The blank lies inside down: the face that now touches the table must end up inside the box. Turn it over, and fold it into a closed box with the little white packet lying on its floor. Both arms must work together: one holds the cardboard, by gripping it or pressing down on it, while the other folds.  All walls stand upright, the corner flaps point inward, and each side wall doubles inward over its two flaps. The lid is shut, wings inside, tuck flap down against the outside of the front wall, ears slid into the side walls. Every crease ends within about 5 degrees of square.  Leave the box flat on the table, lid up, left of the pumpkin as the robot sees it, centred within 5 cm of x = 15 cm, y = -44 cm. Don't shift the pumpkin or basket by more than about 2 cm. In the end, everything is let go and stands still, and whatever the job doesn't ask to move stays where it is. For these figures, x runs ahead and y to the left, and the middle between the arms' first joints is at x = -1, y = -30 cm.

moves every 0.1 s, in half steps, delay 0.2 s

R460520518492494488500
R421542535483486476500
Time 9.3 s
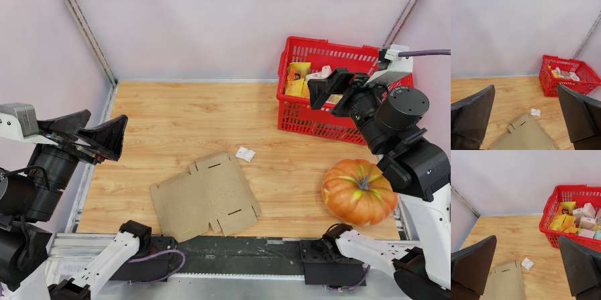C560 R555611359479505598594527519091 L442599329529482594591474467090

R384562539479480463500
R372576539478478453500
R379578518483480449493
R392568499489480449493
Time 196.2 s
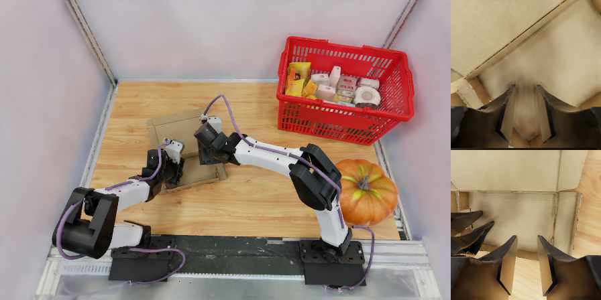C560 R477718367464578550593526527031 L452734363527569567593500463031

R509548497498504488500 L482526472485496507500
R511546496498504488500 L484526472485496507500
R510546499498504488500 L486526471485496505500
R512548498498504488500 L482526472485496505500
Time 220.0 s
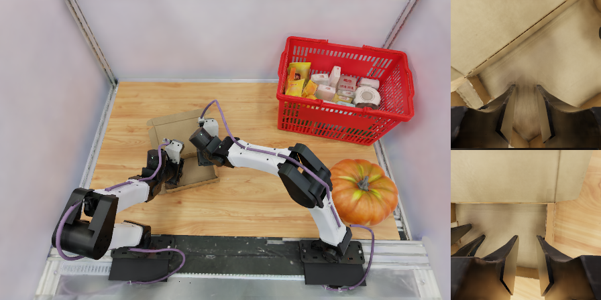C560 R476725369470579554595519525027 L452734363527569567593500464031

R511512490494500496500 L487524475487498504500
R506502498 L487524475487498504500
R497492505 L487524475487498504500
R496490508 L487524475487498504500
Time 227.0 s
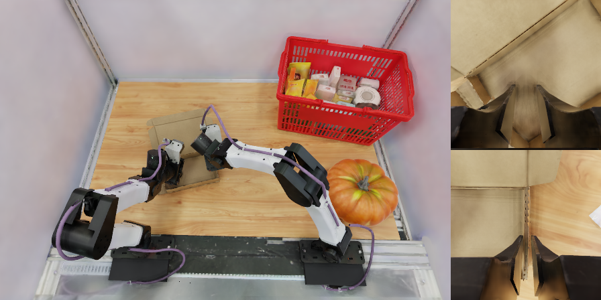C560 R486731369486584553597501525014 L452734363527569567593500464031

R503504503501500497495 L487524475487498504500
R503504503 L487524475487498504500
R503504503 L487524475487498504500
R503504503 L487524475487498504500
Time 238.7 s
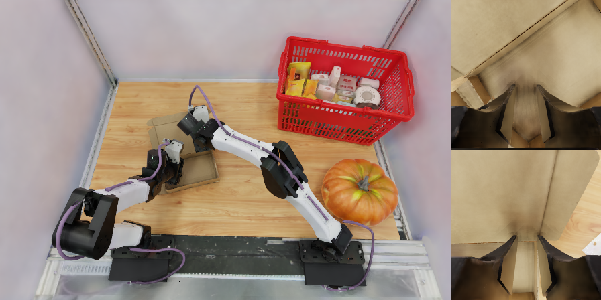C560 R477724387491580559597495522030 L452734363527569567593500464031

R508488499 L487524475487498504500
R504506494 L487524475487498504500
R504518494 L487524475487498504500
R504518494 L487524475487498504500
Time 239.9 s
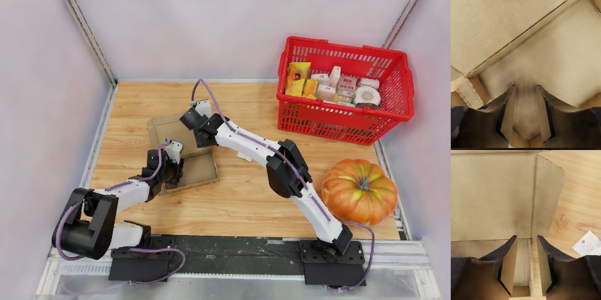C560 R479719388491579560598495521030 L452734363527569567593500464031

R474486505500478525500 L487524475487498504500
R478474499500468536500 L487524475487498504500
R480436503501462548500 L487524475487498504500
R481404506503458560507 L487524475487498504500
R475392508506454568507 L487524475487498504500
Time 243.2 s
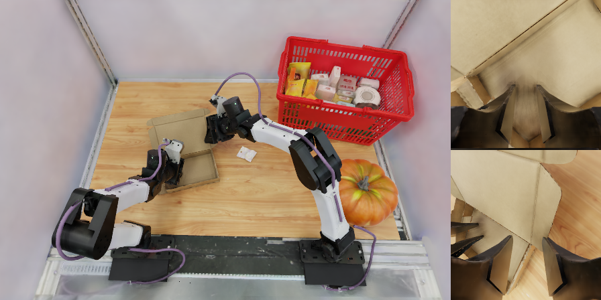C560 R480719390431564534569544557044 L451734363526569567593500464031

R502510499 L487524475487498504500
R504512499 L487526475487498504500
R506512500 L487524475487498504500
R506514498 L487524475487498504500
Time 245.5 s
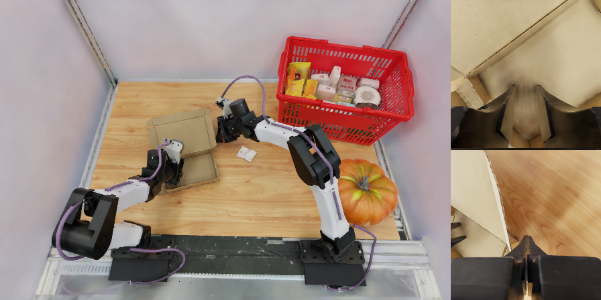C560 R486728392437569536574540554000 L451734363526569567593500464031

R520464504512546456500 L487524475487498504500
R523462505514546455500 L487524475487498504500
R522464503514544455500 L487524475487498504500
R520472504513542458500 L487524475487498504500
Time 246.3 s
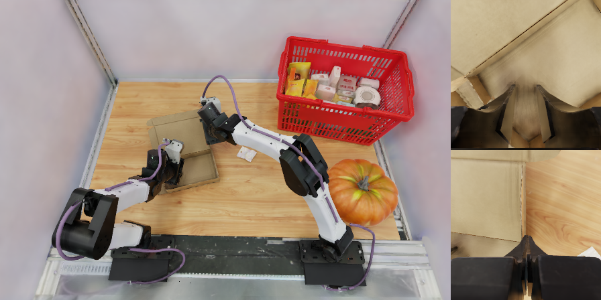C560 R480718390474577559595509531000 L451734363526569567593500464031

R523518505501518478500 L487524475487498504500
R523512505501514485500 L487524475487498504500
R517508507502510489500 L487524475487498504500
R509508508501506491500 L487524475487498504500
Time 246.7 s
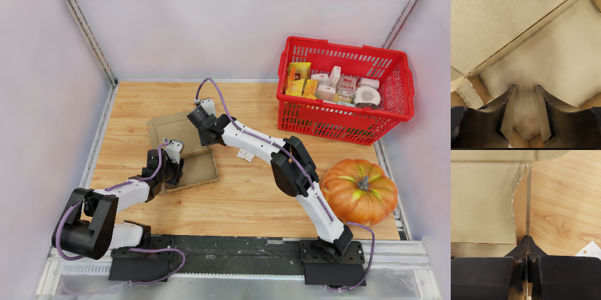C560 R480719390483578560597502525000 L451734363526569567593500464031

R515508506501504491500 L487524475487498504500
R521506506501504491500 L487524475487498504500
R529506505501506489500 L487524475487498504500
R534506506499506490500 L487524475487498504500
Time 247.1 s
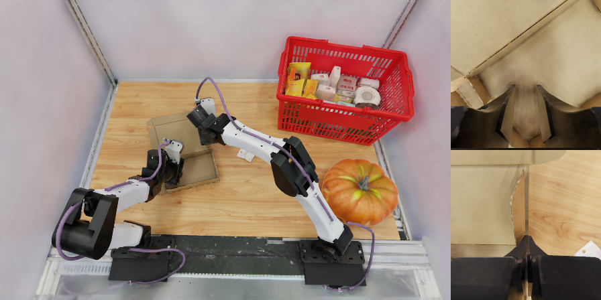C560 R480719391483577561597502525000 L451734363526569567593500464031

R537504504499506490500 L487524475487498504500
R535502505499506492500 L487524475487498504500
R533500504499504492500 L489524474487498504500
R525490506502504493500 L487524475487498504500
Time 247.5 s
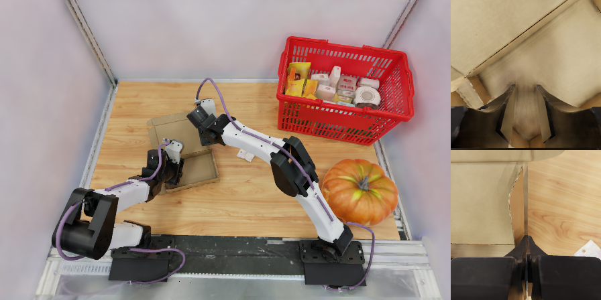C560 R480721390484578560597501525000 L451734363526569567593500464031

R522484509503504495500 L487524475487498504500
R522482509503504495500 L487524475487498504500
R522484509503504495500 L487526475487498504500
R522484509503504495500 L487524475487498504500
R520484508503504497500 L487524475487498504500
R515486508503504497500 L487524475487498504500
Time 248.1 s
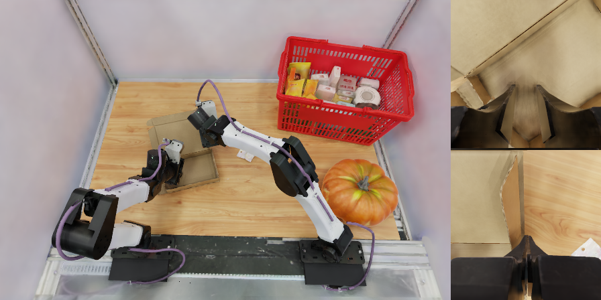C560 R482722390485579559597500524000 L451734363526569567593500464031

R509490503 L487524475487498504500
R504500499 L487524475487498504500
R501506497 L487524475487498504500
R499506498 L487524475487498504500
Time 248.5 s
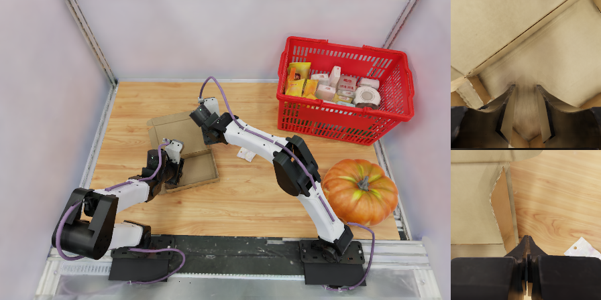C560 R484719391487578561597499523000 L451734363526569567593500464031

R497506499 L487524475487498504500
R497506499 L487524475487498504500
R497506499 L487524475487498504500
R497506499 L487524475487498504500
R497506499 L487524475487498504500
R497506499 L487524475487498504500
R498506501 L487524475487498504500
R500484487499496503500 L487524475487498504500
R502462474496494506500 L487524475487498504500
R492450463497490509514 L487524475487498504500
R479436456496488514514 L487524475487498504500
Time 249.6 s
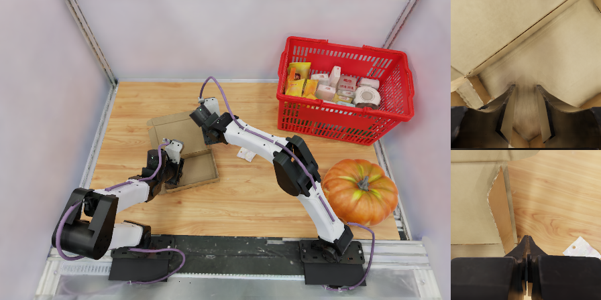C560 R485719390488579561597498523000 L451734363526569567593500464031

R463448464499486517525 L487524475487498504500
R450470470499484515514 L487524475487498504500
R453506486495488510509 L487524475487498504500
R459526503496490508500 L487524475487498504500
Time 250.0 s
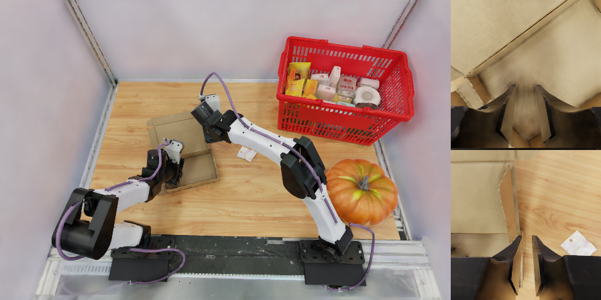C560 R483711387482577561597502526025 L451734363526569567593500464031

R466524512498492507500 L487524475487498504500
R468534519497494505500 L487524475487498504500
R471536520497494505500 L487526475487498504500
R470532525498496507500 L487526475487498504500
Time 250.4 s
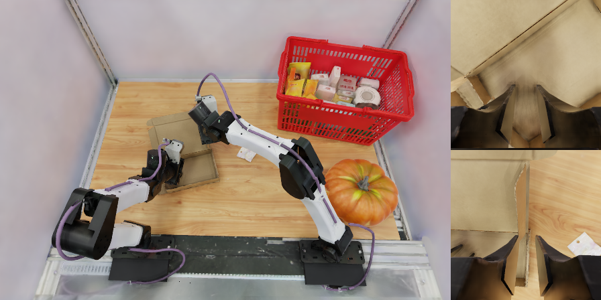C560 R481713387480578560596503528026 L451734363526569567593500464031

R481526519498496507500 L487524475487498504500
R491516516497496505500 L487522475487498504500
R498510513497498505500 L487522475487498504500
R501510510 L487524475487498504500
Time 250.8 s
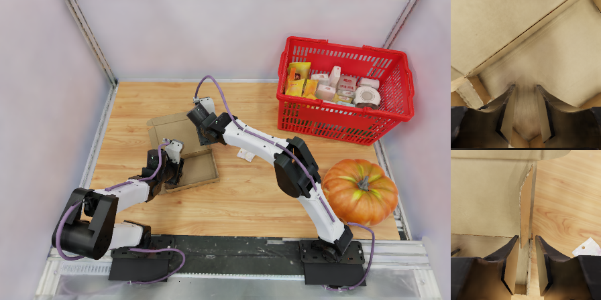C560 R479716389479578559596504529026 L451734363526569567593500464031

R500510506497496505500 L487526475487498504500
R501512504497496505500 L487526475487498504500
R503512503 L487524475487498504500
R501504502 L487524475487498504500
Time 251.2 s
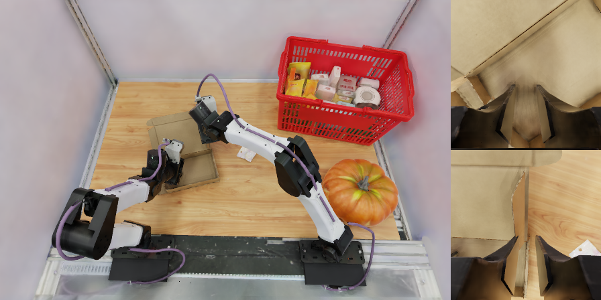C560 R480717390479578559596504529026 L451734363526569567593500464031

R497496503 L487524475487498504500
R495490504500498506500 L487524475487498504500
R492490503500498506500 L487524475487498504500
R494490502500498506500 L487524475487498504500
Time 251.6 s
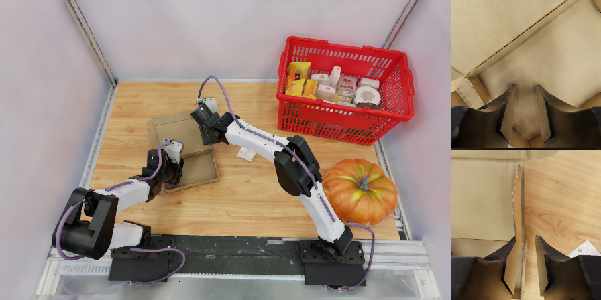C560 R481719390480579558596503529026 L451734363526569567593500464031

R494490502500498506500 L487524475487498504500
R494492502 L487524475487498504500
R496492501 L487524475487498504500
R496490499 L489524474487498504500
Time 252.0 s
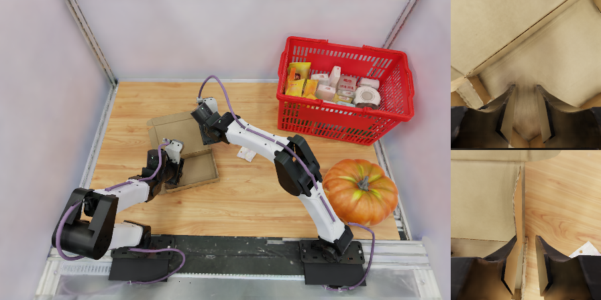C560 R481719390478579558596505529026 L451734363526569567593500464031

R497494499 L487524475487498504500
L487524475487498504500
L485524475487498504500
L487524475487498504500
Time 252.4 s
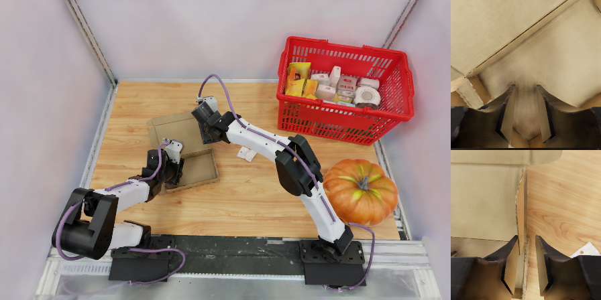C560 R480717390477578558595506530026 L451734363526569567593500464031

L487524475487498504500
L487524475487498504500
L487524475487498504500
L489524474487498504500
R502502499 L487524475487498504500
R504502501 L487524475487498504500
R507502502 L485524475487498504500
R507500502 L487524475487498504500
R507498502 L487524475487498504500
R506494504 L487524475487498504500
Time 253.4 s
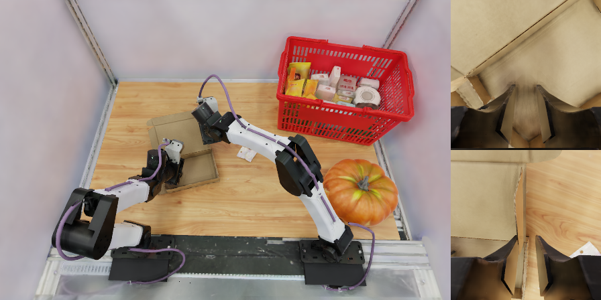C560 R481719390478579557595505530026 L451734363526569567593500464031

R504490501500502500500 L487524475487498504500
R503490497499502498500 L487524475487498504500
R506478481497500497500 L487522475487498504500
R510464467494498494500 L487524475487498504500
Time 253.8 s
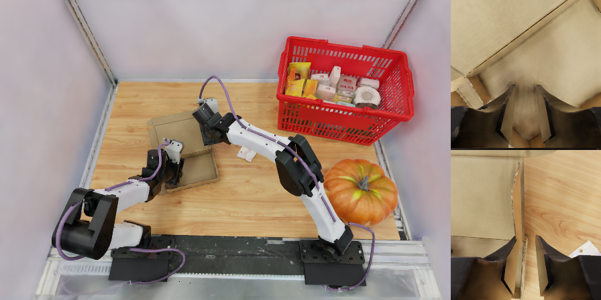C560 R482719390478579557595505530026 L451734363526569567593500464031

R508432485498498501500 L487524475487498504500
R499402504504498507500 L487524475487498504500
R491414511505498509500 L487524475487498504500
R492438509504500507500 L487524475487498504500
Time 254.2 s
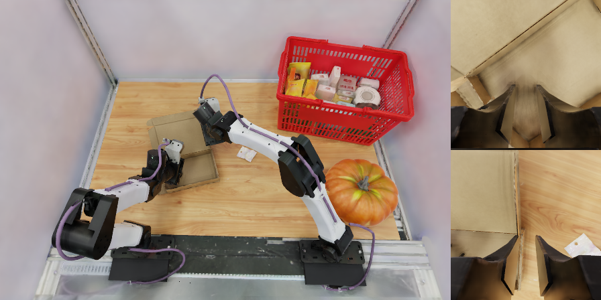C560 R483714388479580556595504530026 L451734363526569567593500464031

R499470498 L489524474487498504500
R503492495 L487524475487498504500
R501494497 L487524475487498504500
R500490500 L485524475487498504500
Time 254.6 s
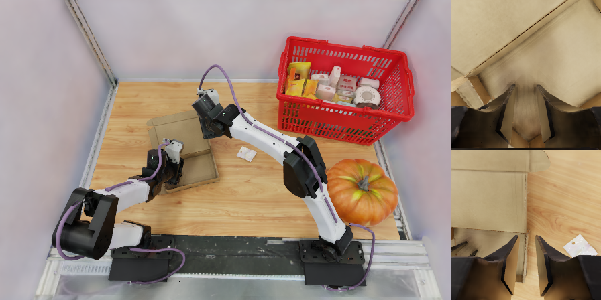C560 R482707389476578558595506530026 L451734363526569567593500464031

R498490501 L487524475487498504500
R496494501 L487524475487498504500
L487524475487498504500
R498504501 L489524474487498504500
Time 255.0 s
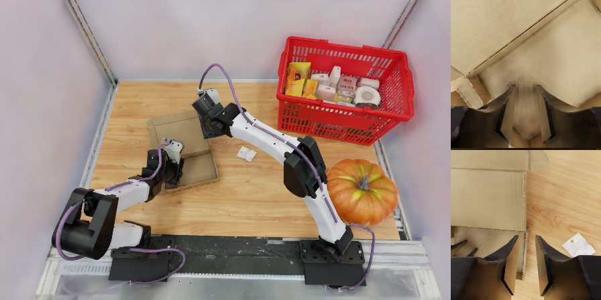C560 R482706389476578558595507530026 L451734363526569567593500464031

R498504501 L487524475487498504500
R498504501 L487524475487498504500
R498506501 L485524475487498504500
R500508500 L487524475487498504500
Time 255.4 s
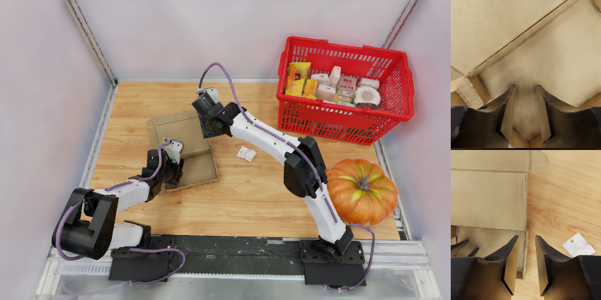C560 R482705389476578558595507531026 L451734363526569567593500464031

R500508500 L489524474487498504500
R505518496499510485508 L487524475487498504500
R511526494499520473508 L487524475487498504500
R496536508503522472507 L485524475487498504500
R482550515503520472500 L487524475487498504500
R483562518501514478500 L487524475487498504500
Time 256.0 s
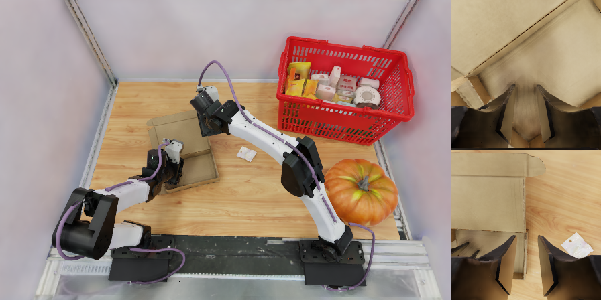C560 R481704391482578560597503526033 L451734363526569567593500464031

R489560525501512485500 L489524474487498504500
R509546514499510485500 L487524475487498504500
R514524510501508489500 L487524475487498504500
R515512506501506491500 L485524475487498504500
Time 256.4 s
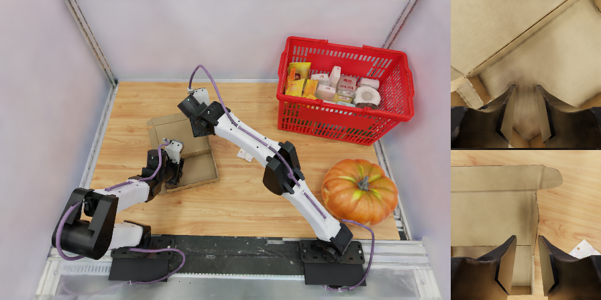C560 R476712394488578561597498522034 L451734363526569567593500464031

R516510503502506493500 L487524475487498504500
R513510502502506493500 L487524475487498504500
R514510504502506493500 L487524475487498504500
R511510502502506493500 L487524475487498504500
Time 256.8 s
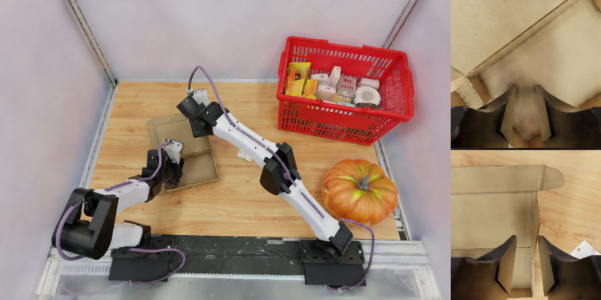C560 R476712394489578561598497522034 L451734363526569567593500464031

R509510501501504496500 L487524475487498504500
R506510500 L487524475487498504500
R502510499 L487524475487498504500
R500508500 L487524475487498504500
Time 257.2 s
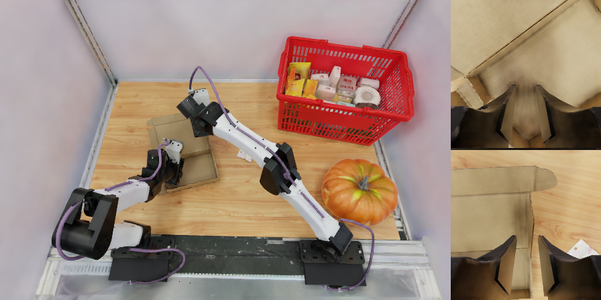C560 R478712395492578562598494519034 L451734363526569567593500464031

R496498501 L487524475487498504500
R496496501 L489524474487498504500
R496496501 L489524474487498504500
R496498501 L487524475487498504500
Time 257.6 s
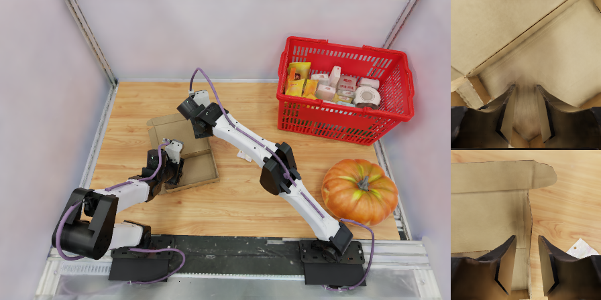C560 R478713394493578562598493519034 L451734363526569567593500464031

R498494501 L485524475487498504500
R498494501 L485524475487498504500
R498494501 L487524475487498504500
R500494500 L487524475487498504500
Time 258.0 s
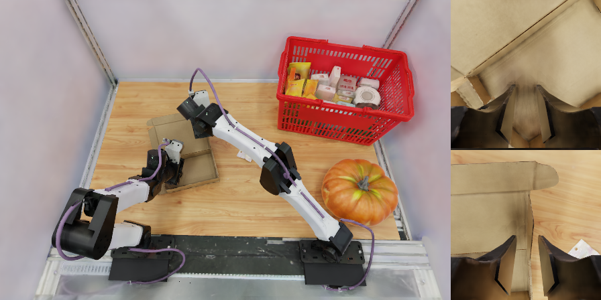C560 R478714395493578562598494519034 L451734363526569567593500464031

R499494498 L489524474487498504500
R499494498 L487524475487498504500
R499494498500498500474 L487526475487498504500
R500494500500500500474 L485526475487498504500
R500494500500500500481 L487524475487498504500
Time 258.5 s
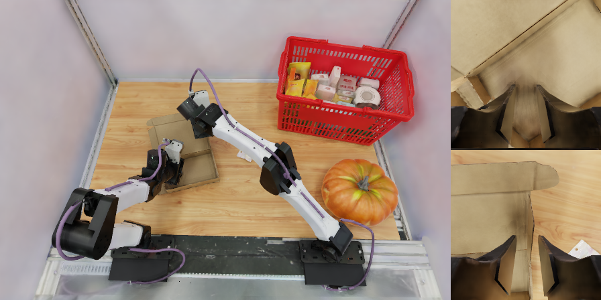C560 R478714395493578562598494519027 L451734363526569567593500464031

R500494500 L487522475487498504500
R500496500 L487522475487498504500
L487524475487498504500
L487526473487498504500
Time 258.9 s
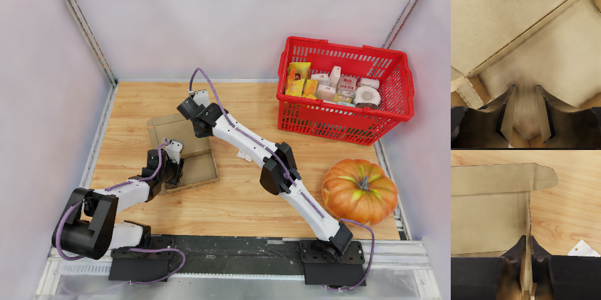C560 R478713395493578562598494519006 L451734363526569567593500464031

L489526474487498504500
R500504500 L489524474487498504500
R501508497 L487526475487498504500
R500508500 L485524475487498504500
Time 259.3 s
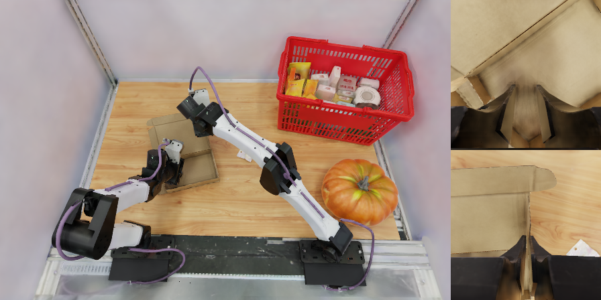C560 R478712395493578562598494519006 L451734363526569567593500464031

R500512500 L485524475487498504500
R500512500 L487524475487498504500
R500512500 L487524475487498504500
R500510500 L487524475487498504500
R500506500 L487524475487498504500
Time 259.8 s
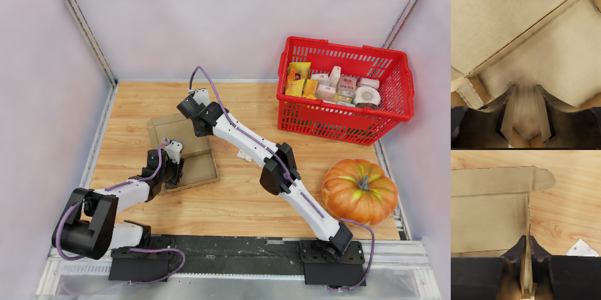C560 R478712395493578562598494519006 L451734363526569567593500464031

L487524475487498504500
L487524475487498504500
L487524475487498504500
L487524475487498504500
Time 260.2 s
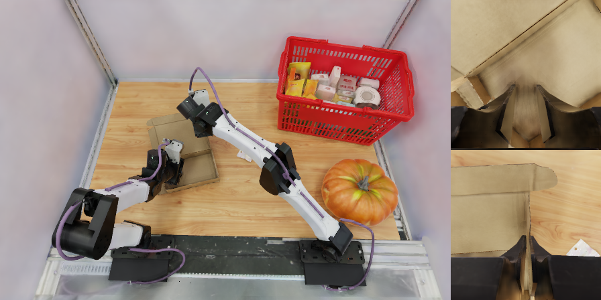C560 R478713395493578562598494519006 L451734363526569567593500464031

L489524474487498504500
R500498500500500500512 L487524475487498504500
R500498500501500502512 L487524475487498504500
R500498500500500500510 L485524475487498504500
